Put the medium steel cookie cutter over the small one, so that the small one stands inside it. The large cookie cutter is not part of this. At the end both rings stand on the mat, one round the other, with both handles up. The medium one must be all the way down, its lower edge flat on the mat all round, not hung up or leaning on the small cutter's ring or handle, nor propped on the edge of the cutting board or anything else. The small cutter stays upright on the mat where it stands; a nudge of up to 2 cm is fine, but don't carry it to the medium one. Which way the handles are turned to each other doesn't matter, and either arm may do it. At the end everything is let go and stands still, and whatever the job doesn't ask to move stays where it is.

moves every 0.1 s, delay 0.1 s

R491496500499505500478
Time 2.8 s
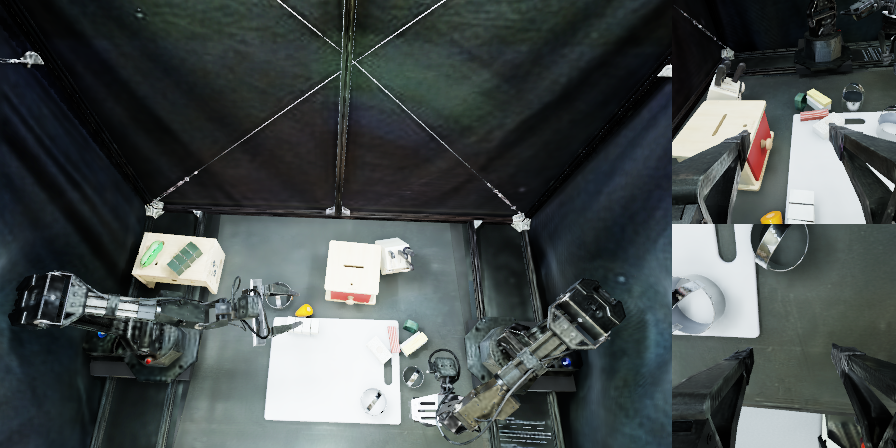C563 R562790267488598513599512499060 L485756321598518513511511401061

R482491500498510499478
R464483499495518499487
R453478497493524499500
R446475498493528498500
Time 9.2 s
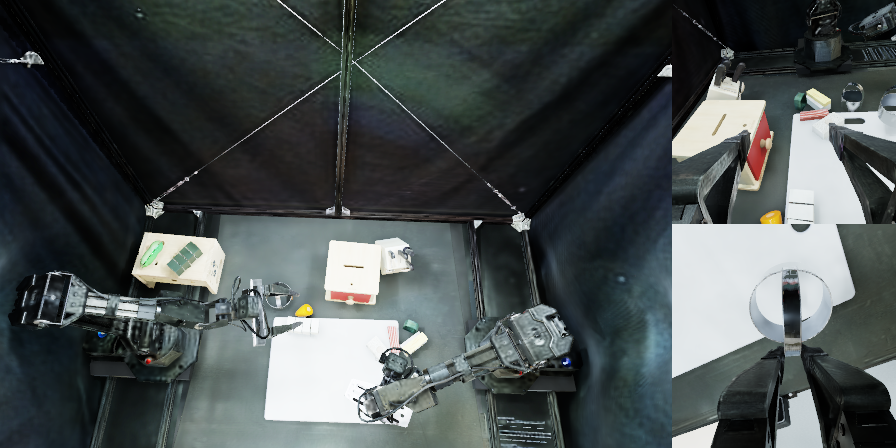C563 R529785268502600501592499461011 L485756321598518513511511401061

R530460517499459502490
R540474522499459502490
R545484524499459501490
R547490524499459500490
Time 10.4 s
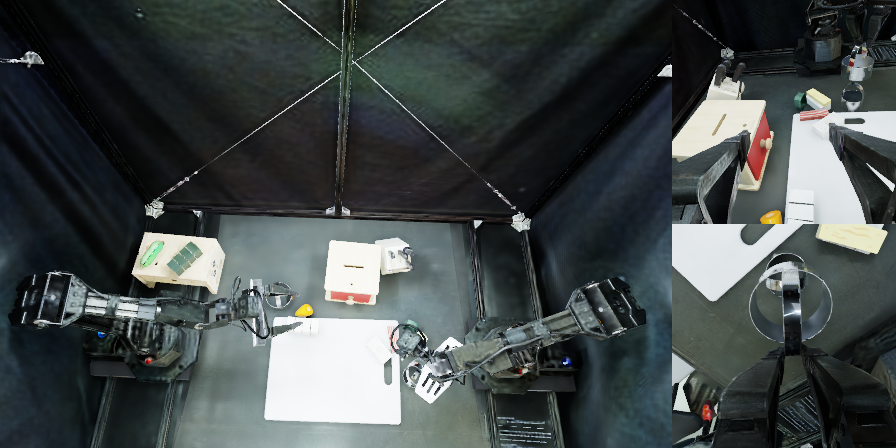C563 R565777283500600500563500578011 L485756321598518513511511401061

R499508500
R499505500
R500504501
R499503501
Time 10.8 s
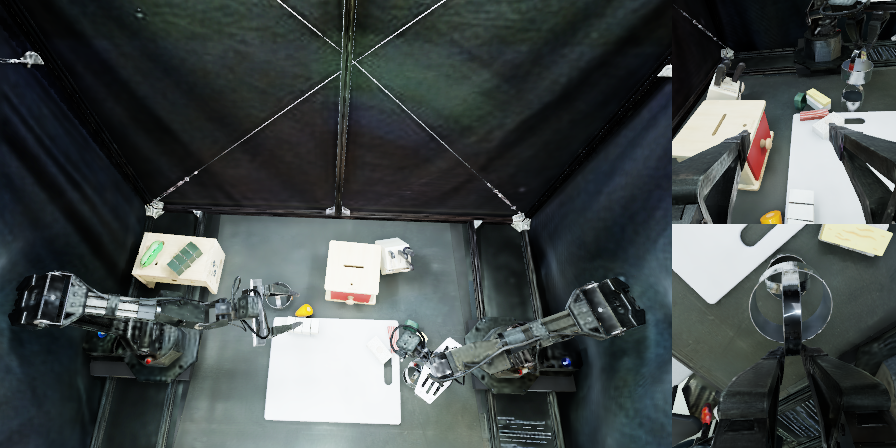C563 R565779283500600499562501578011 L485756321598518513511511401061

R499502500
R499502500
hold
hold
hold
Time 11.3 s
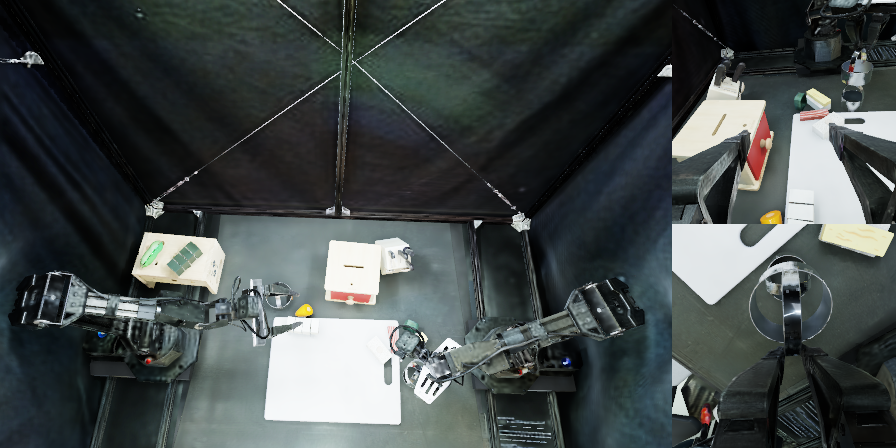C563 R564779283500600500562500578011 L485756321598518513511511401061

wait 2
R501505501
R500510502
R501517502
R500521501
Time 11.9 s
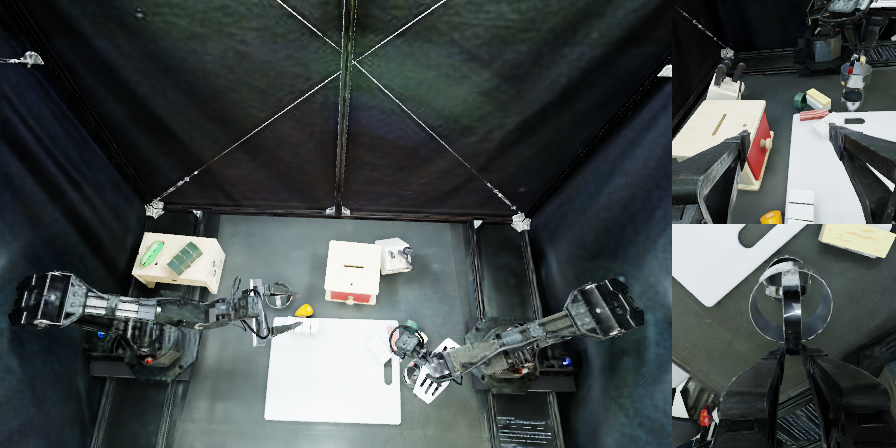C563 R564782284500600500563500578011 L485756321598518513511511401061

R500521500
R500519500
R500518500
R501518500
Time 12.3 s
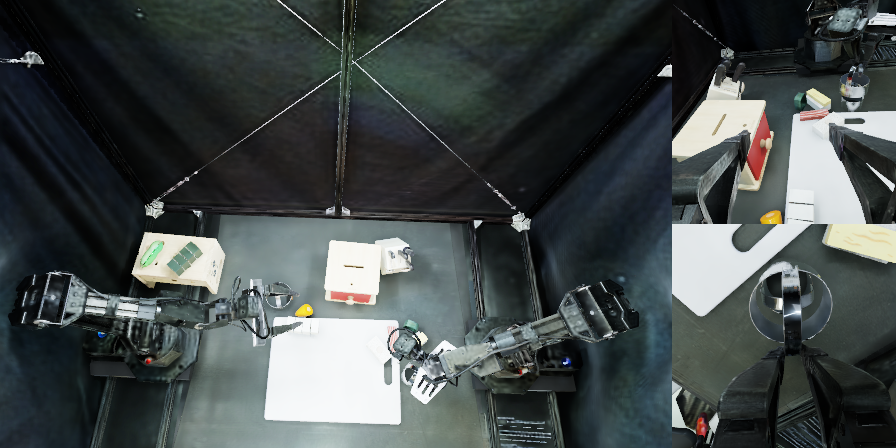C563 R564789284501600500563500578011 L485756321598518513511511401061

R500517500
R500516500
R501514500
R502513500
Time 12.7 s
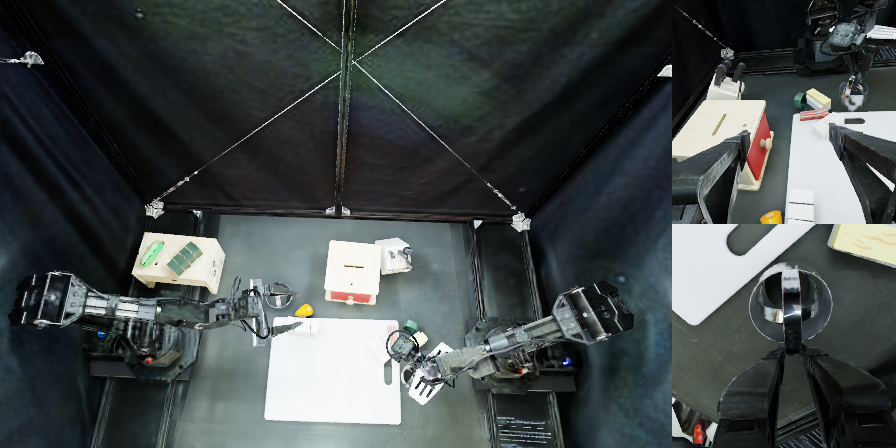C563 R564795284500600500563500578011 L485756321598518513511511401061

R505509500
R507505499
R507502498
R506500499
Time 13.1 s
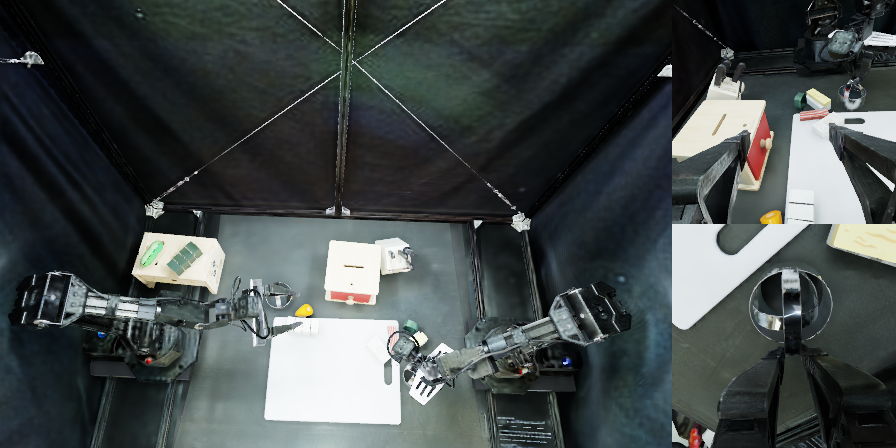C563 R566798284501600500563500578011 L485756321598518513511511401061

R504499498
R503499498
R502499498
R501499498
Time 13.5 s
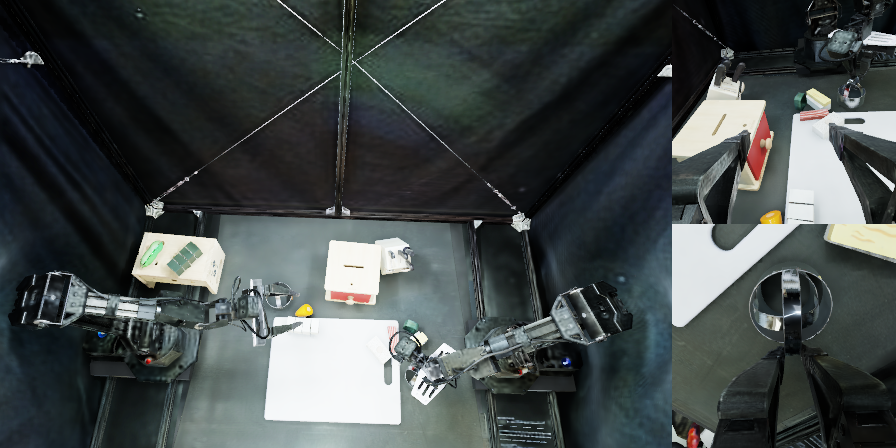C563 R567798284501600500562500578011 L485756321598518513511511401061

R501499498
R501498498
hold
hold
hold
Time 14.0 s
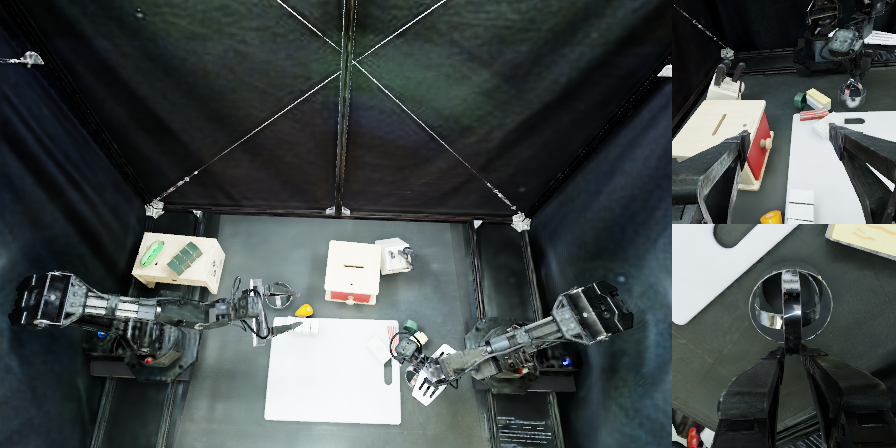C563 R567798284500600500562500578011 L485756321598518513511511401061

hold
R499502501
R497504503
R496506502
R497507502
R498506502
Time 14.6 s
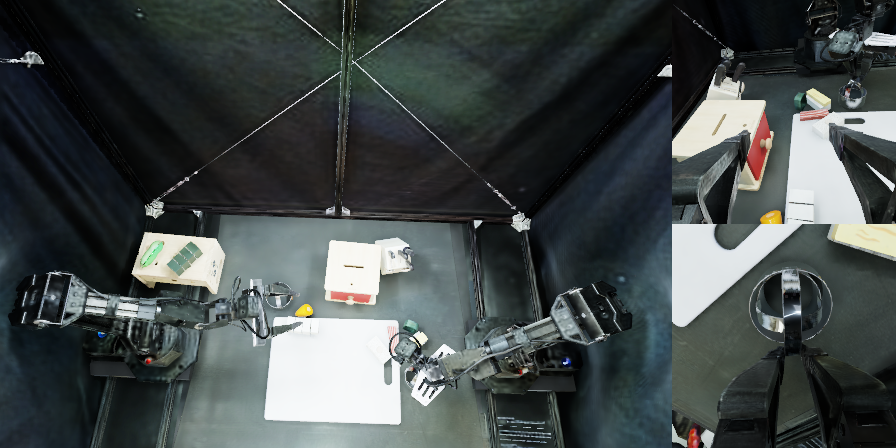C563 R567799284500600500562500578011 L485756321598518513511511401061

R498505501
R498503502
R499502502
R499501502
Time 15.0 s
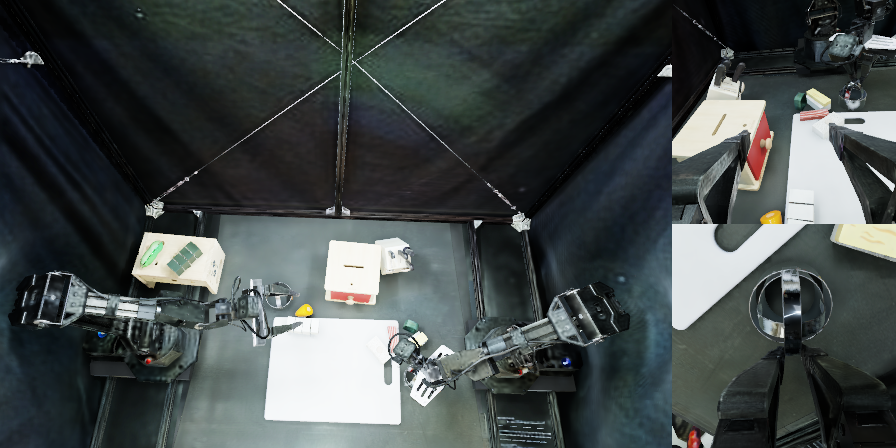C563 R566800283500600500562500578011 L485756321598518513511511401061

R499501502
R499501502
R499501502
hold
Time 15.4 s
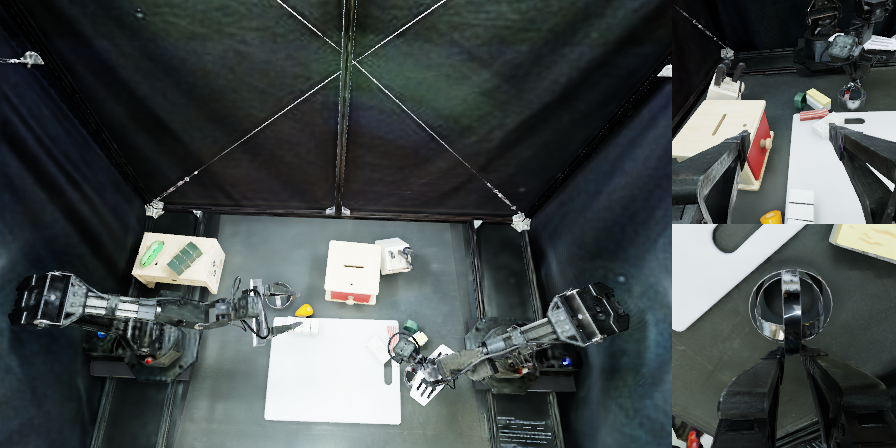C563 R566800284501600500562500578011 L485756321598518513511511401061

hold
hold
hold
R500500500500500500514
R500500500500500500513
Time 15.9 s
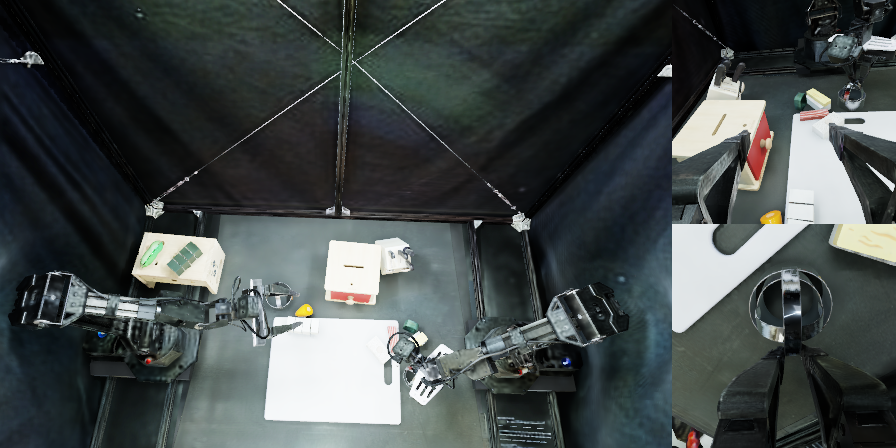C563 R566800284500600500562500578012 L485756321598518513511511401061

R500500500500500500511
hold
hold
hold
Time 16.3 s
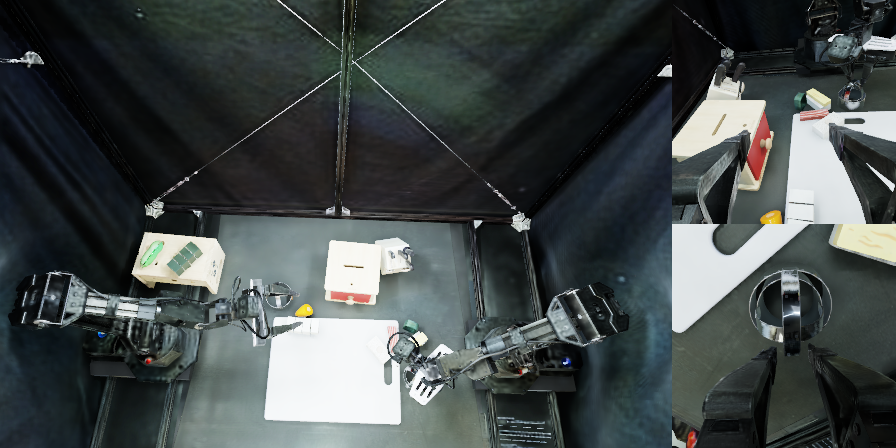C563 R566800284500600500562500578023 L485756321598518513511511401061

hold
R502489499500500500512
R503477497500500500512
R504462495500500501507
R504454493
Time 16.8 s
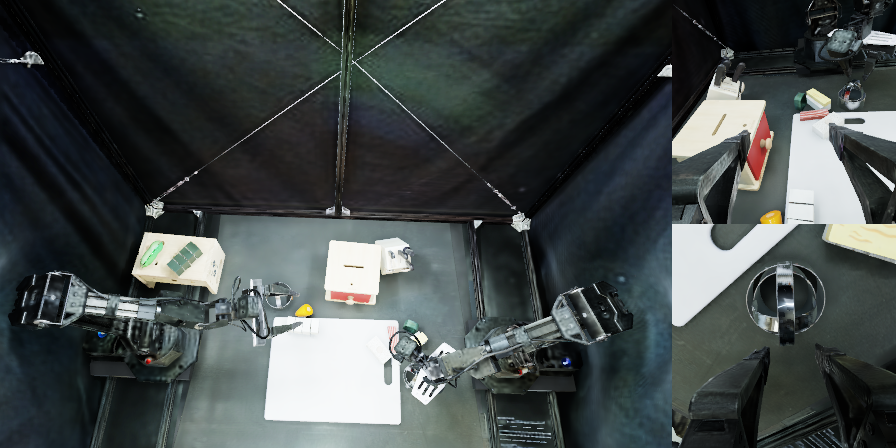C563 R567796284501600500563499578035 L485756321598518513511511401061

R503460493
R501470495
R500483496
R498491496
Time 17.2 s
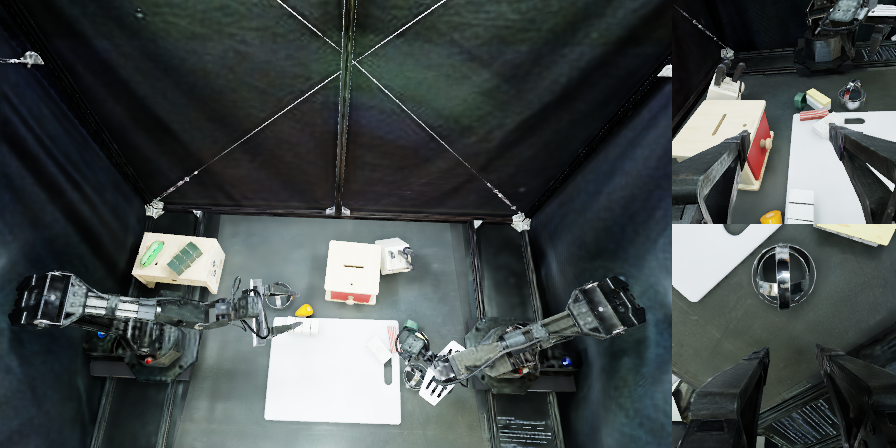C563 R569785283501600500562499578035 L485756321598518513511511401061

R498495497
R498496497
R497496497
R497496497
R498497498
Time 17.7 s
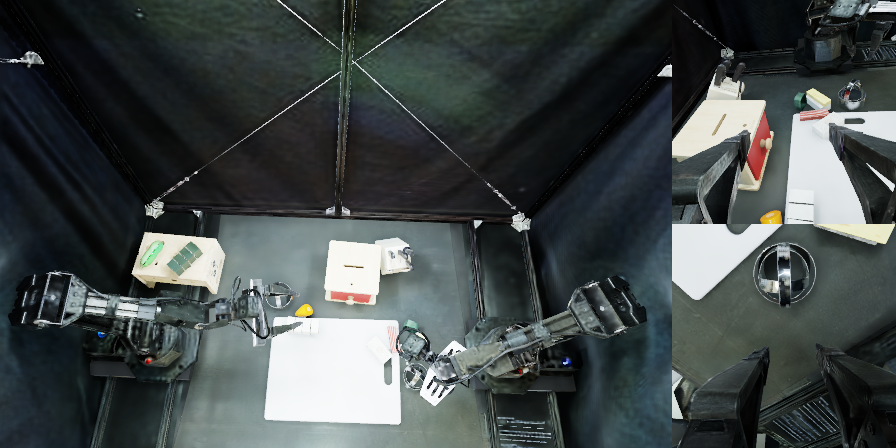C563 R569784283500600500563500578035 L485756321598518513511511401061

R499498499
hold
hold
hold
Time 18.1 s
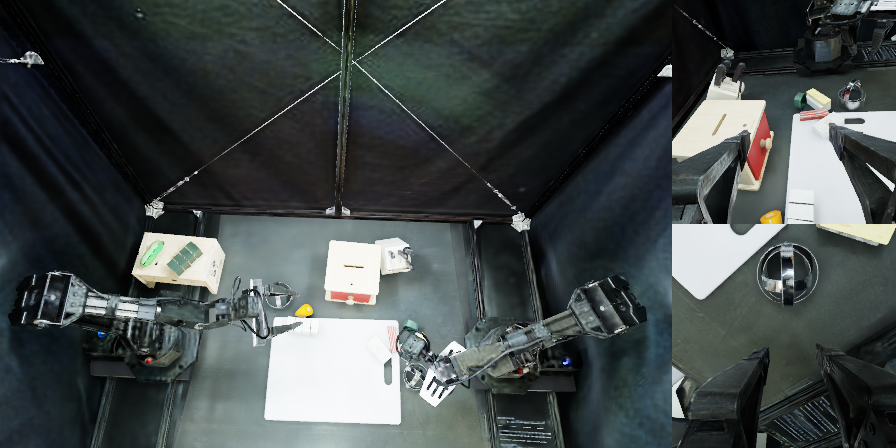C563 R568783282500600500562500578035 L485756321598518513511511401061

hold
hold
hold
hold
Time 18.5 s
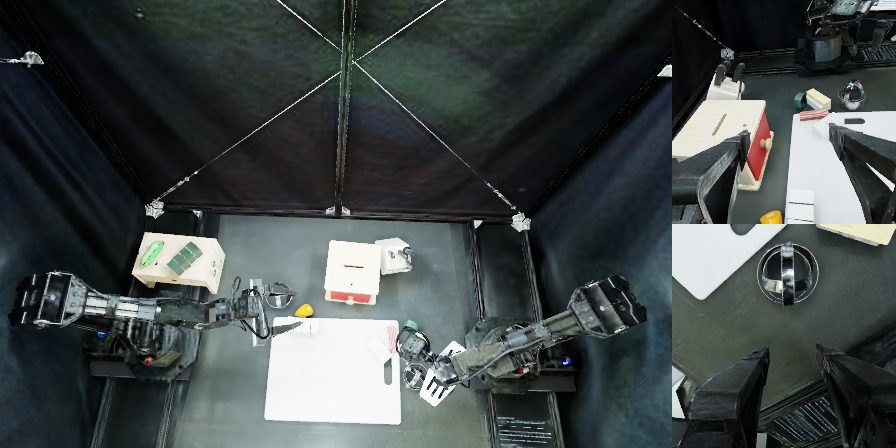C563 R568783282500600500562500578035 L485756321598518513511511401061

hold
hold
hold
hold
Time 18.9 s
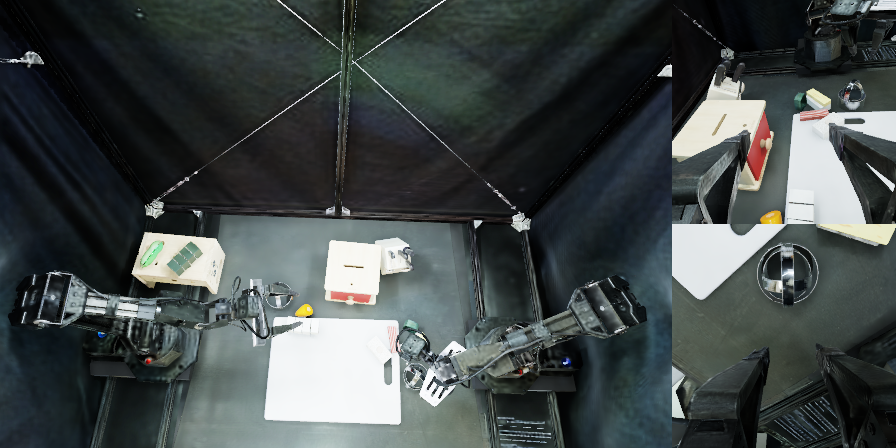C563 R568783282500600500562500578035 L485756321598518513511511401061

hold
hold
hold
hold
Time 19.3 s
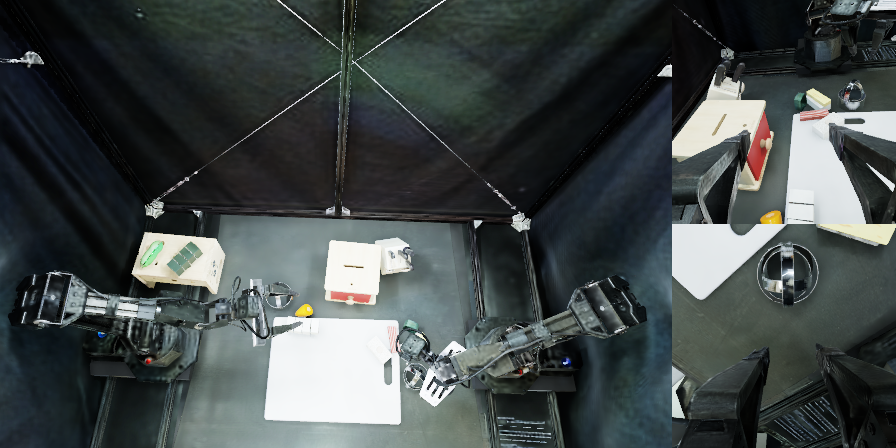C563 R568783282500600500562500578035 L485756321598518513511511401061

done
